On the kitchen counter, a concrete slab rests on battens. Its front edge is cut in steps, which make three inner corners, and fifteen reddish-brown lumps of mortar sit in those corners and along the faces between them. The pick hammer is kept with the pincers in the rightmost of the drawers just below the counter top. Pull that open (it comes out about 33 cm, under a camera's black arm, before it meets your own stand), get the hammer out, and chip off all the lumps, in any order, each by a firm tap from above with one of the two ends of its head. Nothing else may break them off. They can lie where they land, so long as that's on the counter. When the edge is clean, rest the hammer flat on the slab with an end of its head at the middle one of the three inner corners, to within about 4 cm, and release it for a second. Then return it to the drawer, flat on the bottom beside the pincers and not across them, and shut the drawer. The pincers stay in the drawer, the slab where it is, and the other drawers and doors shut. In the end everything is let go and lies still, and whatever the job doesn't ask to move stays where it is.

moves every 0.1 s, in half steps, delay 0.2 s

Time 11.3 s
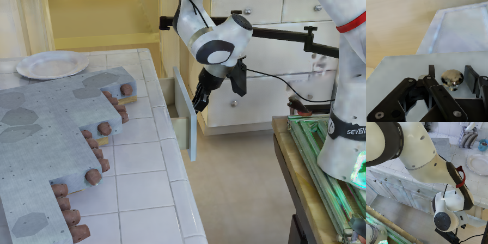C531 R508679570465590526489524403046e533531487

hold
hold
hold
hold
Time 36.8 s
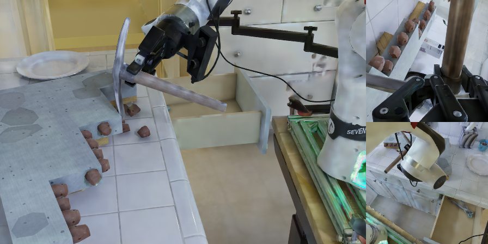C531 R472597454454522414520408465031e584499481

R484440439
R482470439
R464488436505502495490
R449494438505502495490
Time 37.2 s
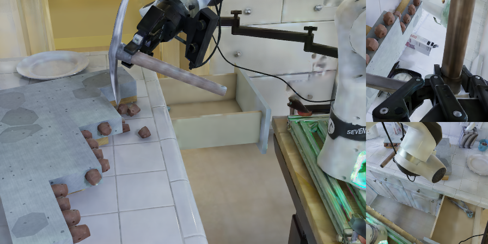C531 R471585450454520413523409467031e592498481

R449498452503504497490
R458534474503502497490
R467572493505502495490
R472602505505504495490
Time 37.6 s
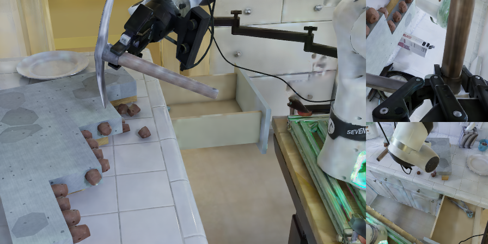C531 R466582441454520413524409467031e591498479

R478588506505502497490
R492578500
R504564495
R522498504
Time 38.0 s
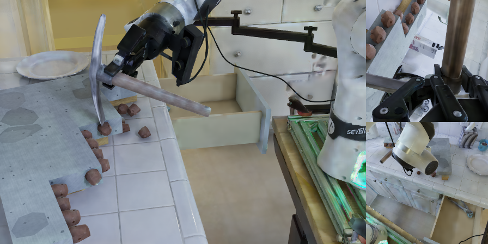C531 R463592440453521414520408466031e582499478

R539434511
R513414497
R488418484
R462442471
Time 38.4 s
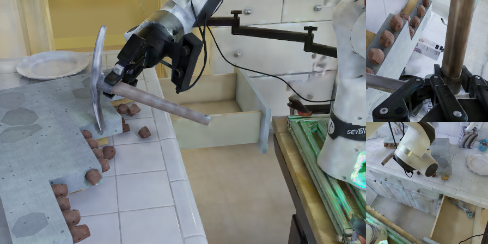C531 R463596440454522414521408466031e579500478

R461474468507500498490
R461494470507500496490
R461502477507502496490
R466540488505502495490
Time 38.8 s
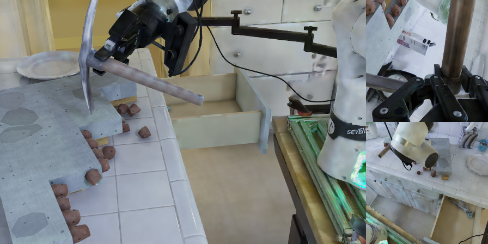C531 R460582437454519413524408467031e584499478

R469572498505502495490
R474600503505502495490
R481588503507502498490
R491578502
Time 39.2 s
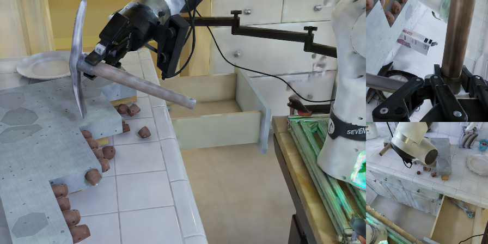C531 R456586435454520414522408467031e580500477

R502564501
R522496504
R539432509
R545412481
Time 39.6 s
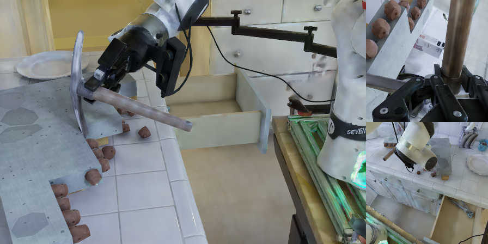C531 R455597435453522414520408465031e574501475

R550414456
R549442443
R546470446505498495490
R536488460505500495490
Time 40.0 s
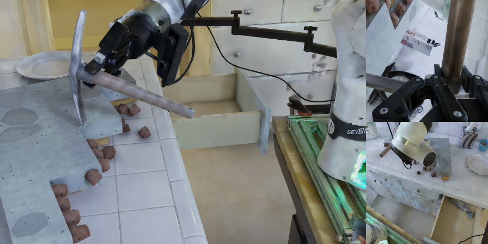C531 R457586432453520414523409467031e580500476

R515530483505502495490
R498562499505504497490
R486590504505504497490
R484586506505504497490
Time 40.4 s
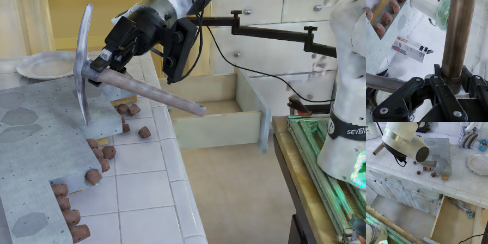C531 R460583426455520413523408467031e584499476

R495582503
R504570501
R523500508
R540436513
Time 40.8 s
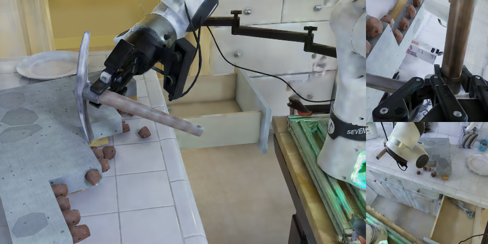C531 R459595426454522414520408466031e579500475

R538404490
R537396465
R538428461
R540464461507498498490
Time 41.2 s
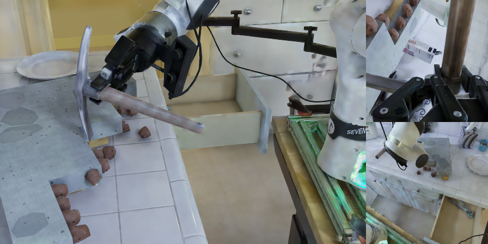C531 R459592426454521414521408467031e580500475

R537494473507500496490
R530508483507502496490
R524508488507502496490
R521504493505502497490
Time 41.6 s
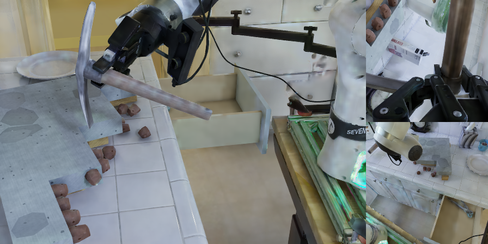C531 R462580420454519413523408467031e589498476

R516500496
R515500500505504497490
R515502500505504497490
R515502500505504497490
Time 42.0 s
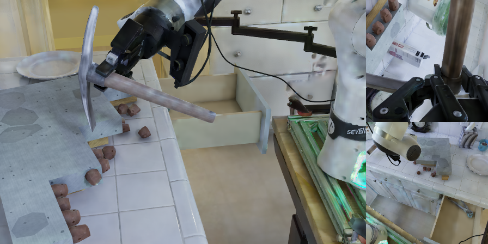C531 R464581419455520413523409467031e590498476

R515502500
R513500499
R510498501
R506498502
R501498504
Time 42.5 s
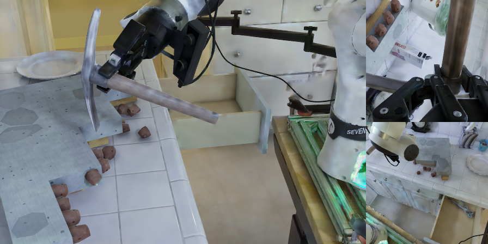C531 R465582418454523414522409464031e592498476

R497500503
R495502503
R496502501
R496502499
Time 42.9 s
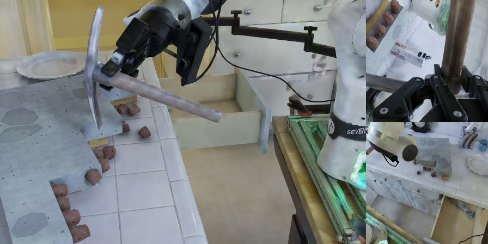C531 R466581419453523414521409464031e593498477

R497502497
R497502497
R496502499
R496502499
R496502501
R484530498
R474558497
R462582494
R463576492
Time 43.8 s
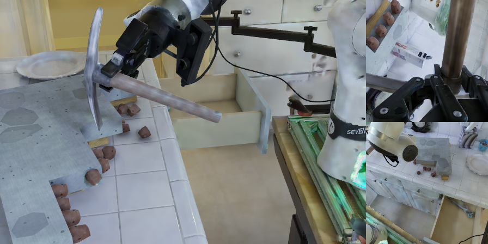C531 R466582419453523414521409464031e593498477

R483580495
R503578497
R526508505498498506490
R543438510496498505490
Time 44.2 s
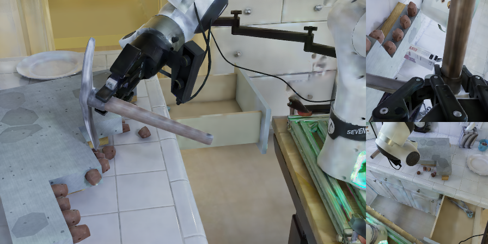C531 R463593418453524415519409463031e583499474

R542406483496498505490
R542402454496498505490
R542426439
R538456446
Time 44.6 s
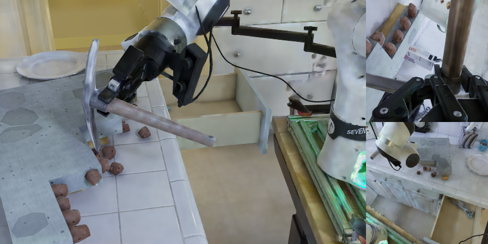C531 R464591418453523415520409464031e584499474

R531476465
R510520486
R494552500
R481580503
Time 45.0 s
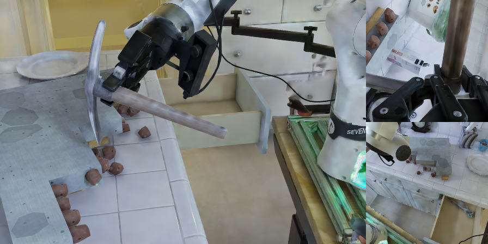C531 R468583409454522414522409465031e591498475

R479578502
R498574501
R514562502
R525492509
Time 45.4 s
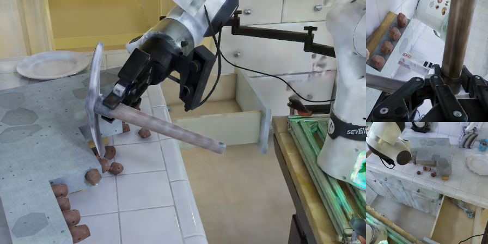C531 R467593409453524415519409464031e586499474

R533424515498498506490
R518404488496498507490
R504408464
R495434436
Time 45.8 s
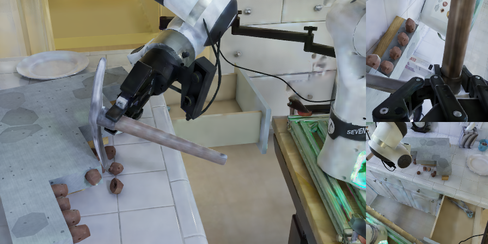C531 R468595409454524415520409464031e584499473

R493466436
R482482439
R472490451
R466526472
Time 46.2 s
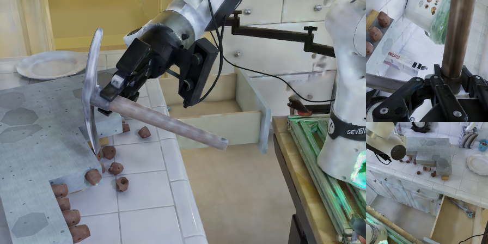C531 R467584403454521414522409466031e589498474

R464562486
R466592495
R474582497
R497572497
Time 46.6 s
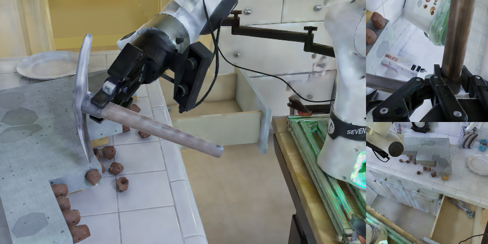C531 R465584398454521414521408466031e586499472

R516558500
R525488509
R531422517
R501402502498500506490
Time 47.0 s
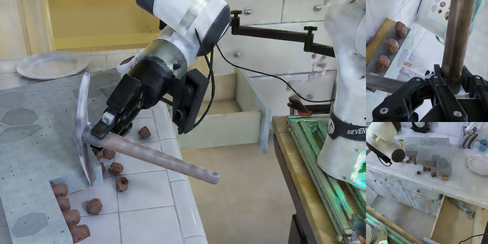C531 R464598397454524415519409464031e578500468

R476408489
R453434474
R455466469
R444490462504496499490
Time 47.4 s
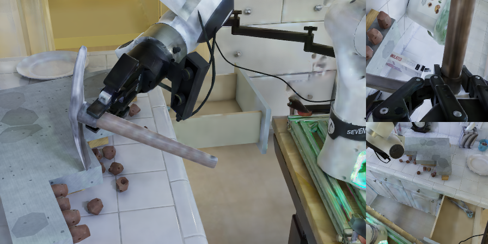C531 R462587397452521415521408466031e582499470

R433502456505496497490
R441540467505496497490
R450574478505496497490
R464602488505496497490
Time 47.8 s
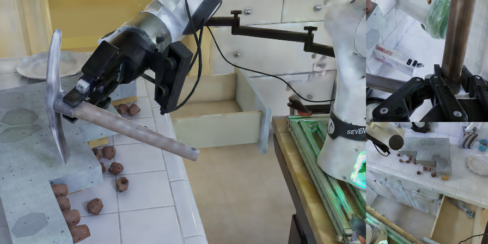C531 R455581393452520414522408466031e579500468

R477586494
R496570499
R515554506
R523486513498500506490
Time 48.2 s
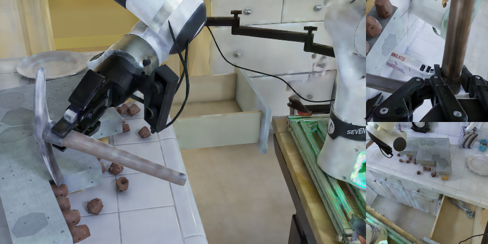C531 R451594390454524415519409464031e570503464

R533422517498500506490
R530402488496500505490
R532406459
R536436444
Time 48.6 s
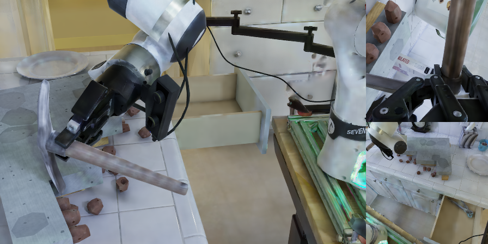C531 R452594390453523415520409464031e569503464

R533468449
R522486465
R502524486
R486554498
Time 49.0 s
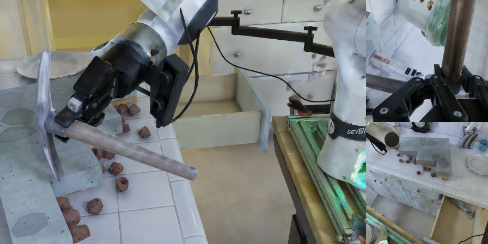C531 R456584383454522414522409465031e576501465

R475582501
R477578502
R493572502
R511560505500498506490
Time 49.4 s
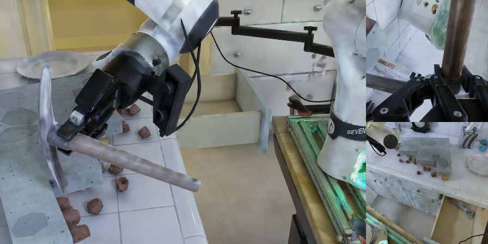C531 R456590382453523415519408465031e573502464

R522490512498498506490
R528424520498498506490
R529402492498498508490
R535406464
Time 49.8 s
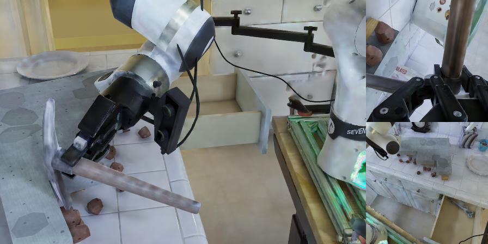C531 R456597381454525415519409464031e570503462

R541436451
R538468454
R526486468
R506524487
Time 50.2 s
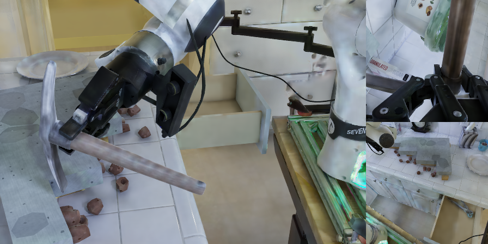C531 R459584377453521414522409465031e576501464

R488554499
R479582502
R479578500
R495572503
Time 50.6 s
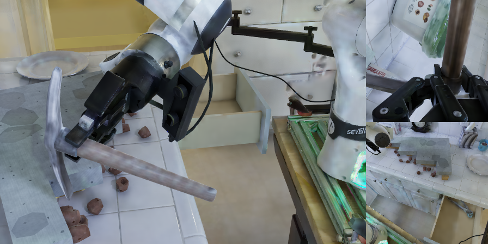C531 R461586374454523414521409465031e576501463

R512560508
R519490514
R526424520
R527402491496498505490
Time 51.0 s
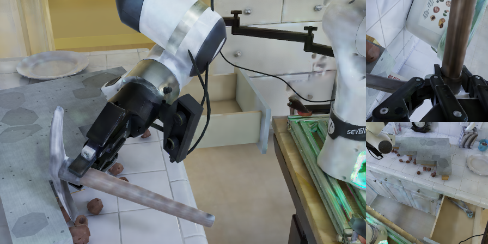C531 R461598374454525415519409463031e571503460

R533408464
R538436446
R531466448
R515482461
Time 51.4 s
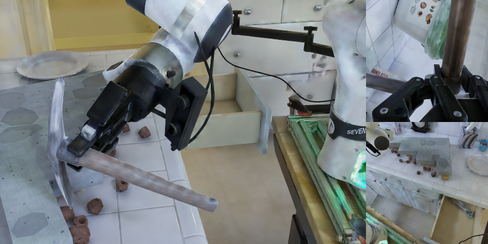C531 R462587371453521414521409466031e576501462

R497522481
R483556495
R475586499
R476578497
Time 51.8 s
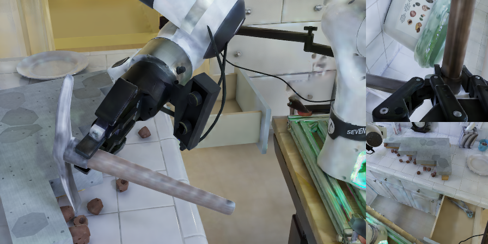C531 R466584365455522414521408466031e577501461

R493570502
R512558508
R518488516498500506490
R525424522498500506490
